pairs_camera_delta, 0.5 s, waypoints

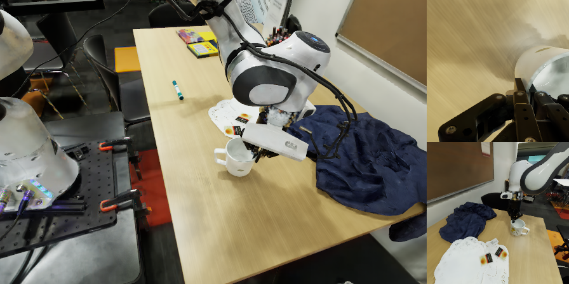R 123 44 649, -14 64 76, -93 -35 12, 6. Camera 581, 6 -69 -72

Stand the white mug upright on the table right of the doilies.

position x=+7 y=+14 z=+15 rotation rx=-0.5 ry=-7.8 rz=-7.1 grip=-6
